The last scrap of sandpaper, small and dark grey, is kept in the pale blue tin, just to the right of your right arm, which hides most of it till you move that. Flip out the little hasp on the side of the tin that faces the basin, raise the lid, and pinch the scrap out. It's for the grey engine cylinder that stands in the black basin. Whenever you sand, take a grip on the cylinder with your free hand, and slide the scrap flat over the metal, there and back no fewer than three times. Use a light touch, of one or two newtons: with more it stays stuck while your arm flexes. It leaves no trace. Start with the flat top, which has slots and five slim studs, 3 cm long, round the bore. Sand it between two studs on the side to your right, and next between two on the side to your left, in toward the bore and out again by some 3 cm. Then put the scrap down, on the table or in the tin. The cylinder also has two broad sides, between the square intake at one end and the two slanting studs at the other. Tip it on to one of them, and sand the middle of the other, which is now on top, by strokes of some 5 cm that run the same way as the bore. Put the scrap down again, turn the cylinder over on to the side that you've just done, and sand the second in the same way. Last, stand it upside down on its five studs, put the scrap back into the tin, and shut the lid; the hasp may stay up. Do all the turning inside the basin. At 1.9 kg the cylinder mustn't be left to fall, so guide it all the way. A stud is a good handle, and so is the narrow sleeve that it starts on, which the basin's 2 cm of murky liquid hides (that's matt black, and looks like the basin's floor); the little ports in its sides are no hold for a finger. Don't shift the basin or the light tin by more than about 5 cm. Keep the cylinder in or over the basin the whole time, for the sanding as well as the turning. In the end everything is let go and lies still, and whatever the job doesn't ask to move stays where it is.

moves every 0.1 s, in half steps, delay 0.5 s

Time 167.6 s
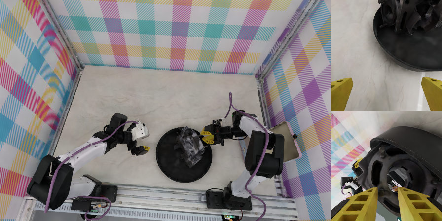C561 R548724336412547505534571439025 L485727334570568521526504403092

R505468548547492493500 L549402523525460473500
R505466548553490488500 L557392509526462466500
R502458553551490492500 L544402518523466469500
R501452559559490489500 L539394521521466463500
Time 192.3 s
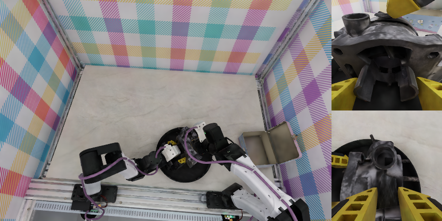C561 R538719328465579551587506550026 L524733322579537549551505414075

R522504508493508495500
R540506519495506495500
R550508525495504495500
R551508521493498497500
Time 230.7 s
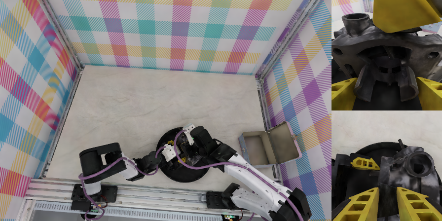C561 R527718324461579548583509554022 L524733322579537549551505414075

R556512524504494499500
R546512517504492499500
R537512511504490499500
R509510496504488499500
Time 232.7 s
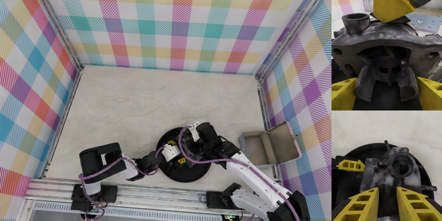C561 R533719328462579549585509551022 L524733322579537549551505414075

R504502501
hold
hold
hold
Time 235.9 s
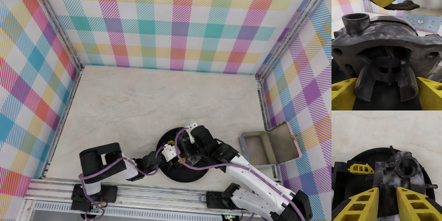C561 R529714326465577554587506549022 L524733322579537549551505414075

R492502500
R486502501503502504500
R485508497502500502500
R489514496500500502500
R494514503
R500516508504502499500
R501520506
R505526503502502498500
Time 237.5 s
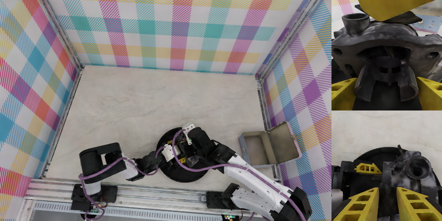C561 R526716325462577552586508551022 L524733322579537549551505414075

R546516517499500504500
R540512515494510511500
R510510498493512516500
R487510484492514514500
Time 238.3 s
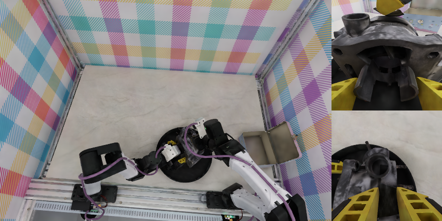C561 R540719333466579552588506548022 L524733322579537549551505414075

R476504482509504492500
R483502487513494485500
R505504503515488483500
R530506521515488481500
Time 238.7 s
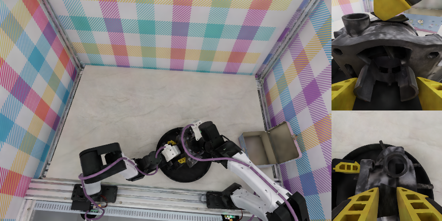C561 R533719328461579548587513548022 L524733322579537549551505414075

R549508533513492485500
R561510539510494488500
R562510535507494493500
R556510528505492495500
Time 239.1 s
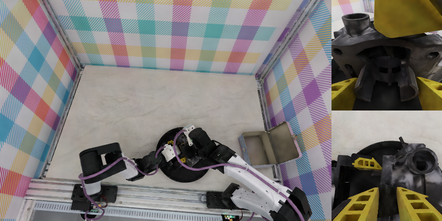C561 R526719323461579548585511551022 L524733322579537549551505414075

R547510519501500504500
R537510513494510511500
R510510498492512514500
R487510484492514514500
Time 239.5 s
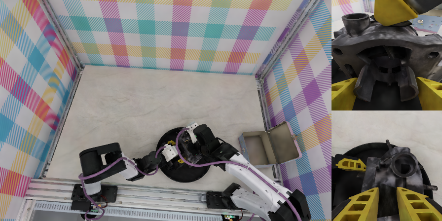C561 R533719328465579551585504552022 L524733322579537549551505414075

R466510474494510511500
R457510468497508507500
R461508469500508502500
R468504474502512500500
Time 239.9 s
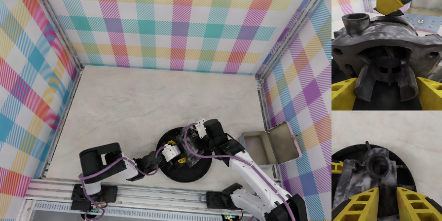C561 R540719333466579552587506548022 L524733322579537549551505414075

R478504482509504492500
R484504489513494485500
R507504505515488483500
R530506521517488480500
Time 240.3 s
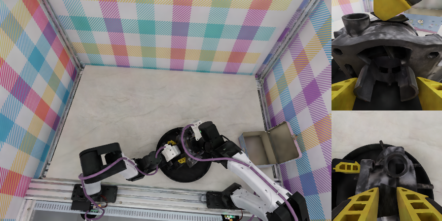C561 R533719328461579548587513548022 L524733322579537549551505414075

R549508533513492485500
R561510539510496488500
R562510535507496493500
R556510528505492495500
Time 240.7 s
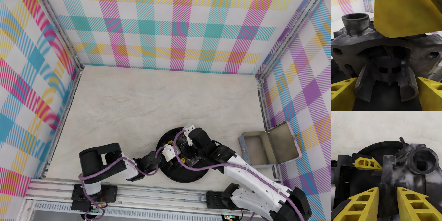C561 R526719323461579548585511551022 L524733322579537549551505414075

R547510519501500504500
R540510515494510511500
R510510498492512514500
R487510484492514514500
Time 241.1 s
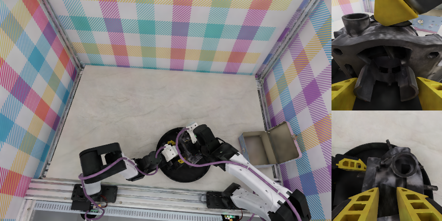C561 R533719328465579551585504552022 L524733322579537549551505414075

R466510474494510511500
R459510467497508507500
R462508471500508502500
R466504474502510500500
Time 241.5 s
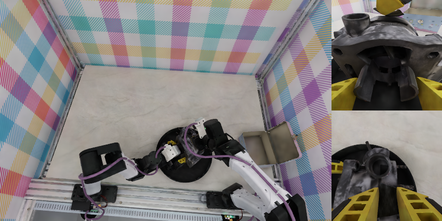C561 R540719333466579552588506548022 L524733322579537549551505414075

R476504482509502492500
R484504489513494485500
R507504505515490483500
R530506521517490480500
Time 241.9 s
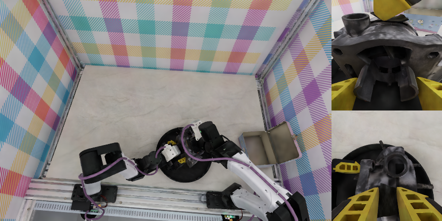C561 R533719328461579548587513548022 L524733322579537549551505414075

R549508533513492483500
R563510539512496488500
R564510536507496493500
R556512528505492495500
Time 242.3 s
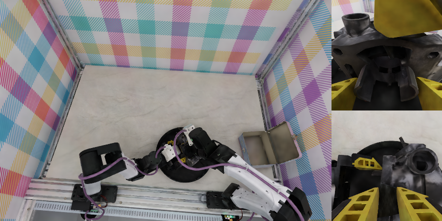C561 R526719323461579548585511552022 L524733322579537549551505414075

R547510519499500504500
R538512515494508511500
R510512498492512514500
R489512486492512514500
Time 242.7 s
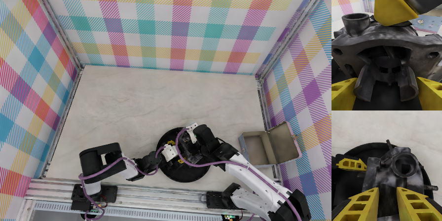C561 R533719328465579551585504552022 L524733322579537549551505414075

R482512483494510511500
R484512483497508507500
R491510487498508502500
R491510487
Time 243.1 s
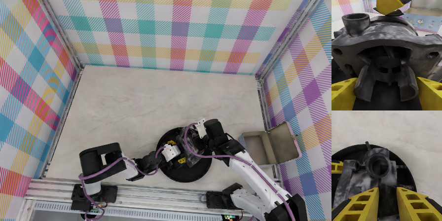C561 R541719333466579552588506548022 L524733322579537549551505414075

R496510491502506500500
R498510492504508497500
R501510494504508497500
R503510495504506497500
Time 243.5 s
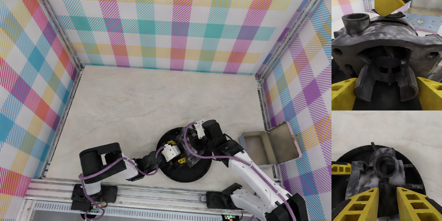C561 R537719331463578550588513545022 L524733322579537549551505414075

R510510500506508497500
R515510501506506497500
R515508501505506495500
R515510503506506497500
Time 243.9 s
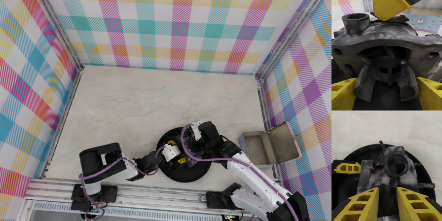C561 R533719329462579549588515546022 L524733322579537549551505414075

R513508502506506497500
R511508502504504497500
R511506502
R511508502
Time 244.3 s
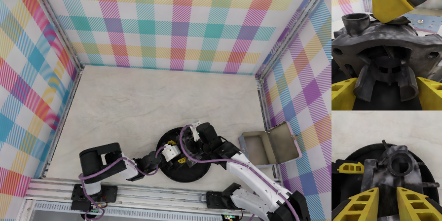C561 R533719328462579549588515545022 L524733322579537549551505414075

R511506502
R508506500
R508506500
R508506500
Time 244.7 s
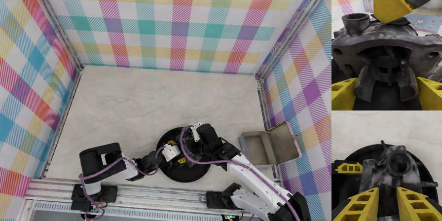C561 R533719328462578551589514544022 L524733322579537549551505414075

R506506501
R506506501
R506506501
R506506501
R506506499
R506506499
R506506499
R506506499
R506506499
R504506499
R504506499
R504506499
R504506499
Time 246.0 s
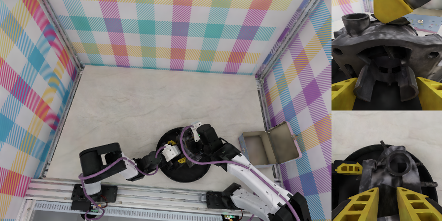C561 R533719328463577551589513544022 L524733322579537549551505414075

R504506497
R502506498
R502506498
R502504498
R502506498
R502504498
R508502488493500495500 L500500500500500500519
R514498479488500492500 L500500500500500500519
R512474479488500492500 L496500499500500500512
R508452480489498494500 L489508494
R492422491496496503500 L475508487497500505500
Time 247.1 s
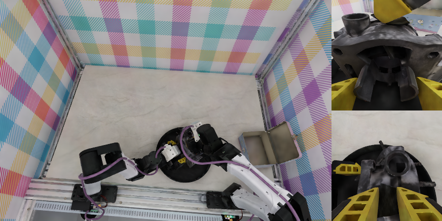C561 R534719328463577552589513544022 L524733322579537549551505414075

R471392510507492517500 L463506479497500507500
R459394518513490524500 L462506481497500507500
R475414539515496524500 L455512476496500509500
R495438556512502520500 L450520473494498511500
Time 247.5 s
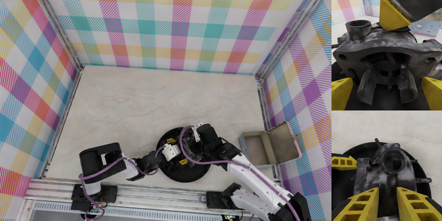C561 R537720327470581551591508541022 L524731322580534549551505414092

R507444576514506518500 L443524466494500513500
R491436569516500519500 L450526471494498513500
R484436574521498522500 L456552472492502524500
R486438584525500524500 L460578471488506535500
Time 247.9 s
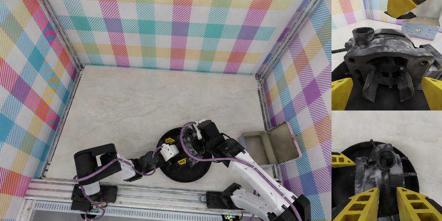C561 R539713328475583550592505538022 L522727322581531550551504414092

R493444599527504523500 L457600466486510545500
R483440589527500523500 L459600465486510545500
R479448592529500523500 L457586470487516547500
R480456594529500521500 L458572474487522549500
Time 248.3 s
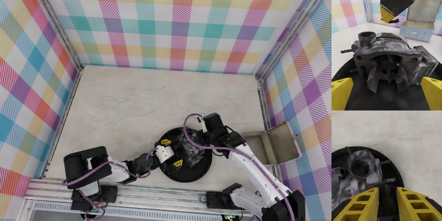C561 R547715335484585550596502528022 L518724319582528549551504414092

R487470602526502519500 L459560477487526549500
R483464591526500519500 L464558483488522545500
R485468591528500519500 L465532488492528540500
R489472592530500517500 L462508493493534538500
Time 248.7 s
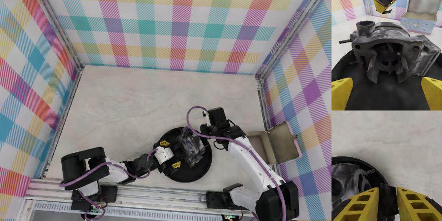C561 R553718343490586551598501518022 L516729318580537548550506413092

R498486596527504515500 L458478502495540536500
R492480583525500515500 L466490490494536532500
R495486578525500515500 L453518481490540533500
R499490578525500515500 L436544476484544534500
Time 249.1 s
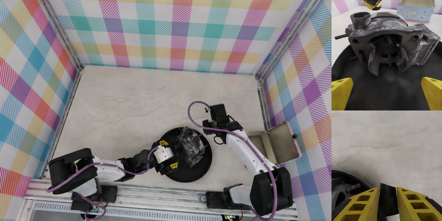C561 R558724350495586550599500511022 L514729317578547541542510410092

R509506580523504514500 L422538487484546532500
R499502567521500514500 L443524479486540523500
R499508555515498513500 L441524467482544512500
R501512547513498514500 L425536462475544507500
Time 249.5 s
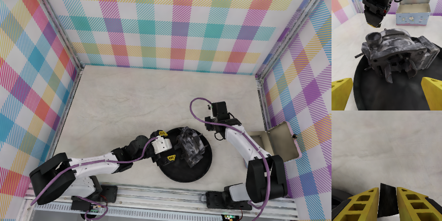C561 R563730357500586551600498503022 L511717323580547536532517407092

R510528543509502513500 L405542472470544504500
R503522538509500513500 L424534464472540501500
R488500541513494514500 L432520456473536489500
R474478546517492515500 L430518455470528481500
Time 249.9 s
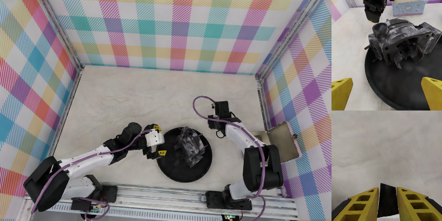C561 R570738362505586551600497496022 L503717328580554527519519404092

R471470548521490516500 L419516461467520476500
R470470547519490515500 L437518457465518478500
R470476545519490515500 L453516456468514480500
R468482543519490515500 L464512460470508481500
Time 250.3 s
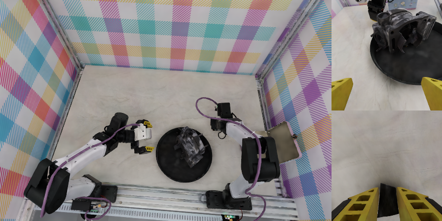C561 R576746361509589545599495490022 L490718333582554517509517402092

R468484543519490515500 L466506470472502483500
R468484543517490515500 L470508471471500485500
R468482543520490517500 L477510468471500487500
R468480545520490517500 L481512467469502488500
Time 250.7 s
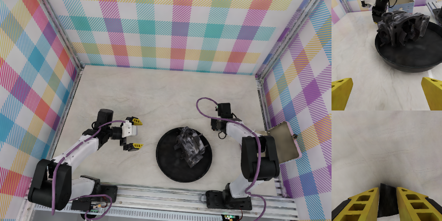C561 R576747361510589545599495489022 L478717336587547514508515401092

R466478545520490517500 L486512468469502488500
R466476545520490517500 L488512468469502488500
R466476543520490517500 L493512465469504490500
R466482543520490517500 L499514464469504490500
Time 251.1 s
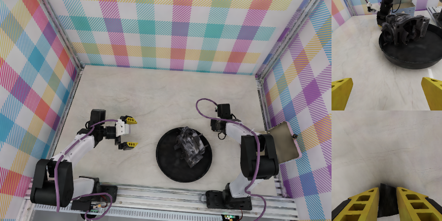C561 R576749361510589545599494489022 L472716338589543517511515402092

R466488543520490517500 L503514461469506490500
R466488543520490517500 L503514461469506490500
R468488543520490517500 L502516459469506490500
R468488543518490517500 L503516461469506490500
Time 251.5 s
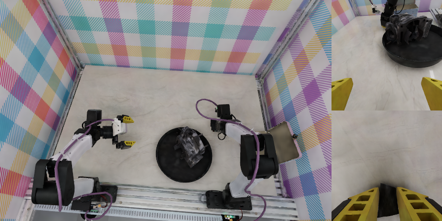C561 R576750361510589545599494489022 L469716339589541520514515402092

R466488543518490517500 L503516463470506494500
R466488543518490517500 L502516467475504495500
R466488543518490517500 L501512473479502498500
R466488543518490517500 L500508480485500499500
R466488543518490517500 L499508486490500500500
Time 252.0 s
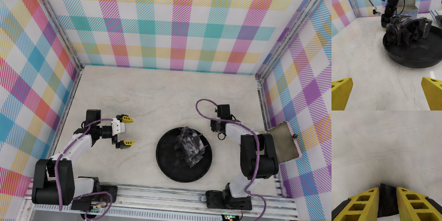C561 R576750361510589545599494489022 L469715339590540519514514402092

R466488543518490517500 L498506490494500501500
R468488543518490517500 L499506494
R466488543518490517500 L499504496
R466488543518490517500
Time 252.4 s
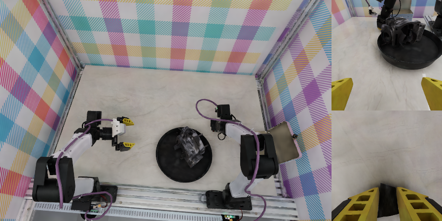C561 R576750361510589545599494489022 L469716336591539514512506401092

R466488543518490517500
R466488543518490517500
R468488543518490517500
R500500500500500500500 L500500500500500500500
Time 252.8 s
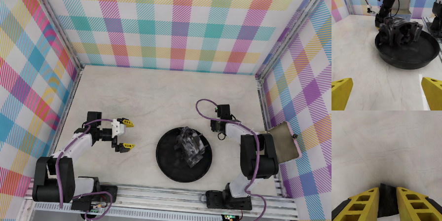C561 R576750361510589545599494489022 L469717335591539512512502401092

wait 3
R498500502500500500519
R498500502500500500519
R494500501501498504512
R484502501500496508500
R482502501500496510500
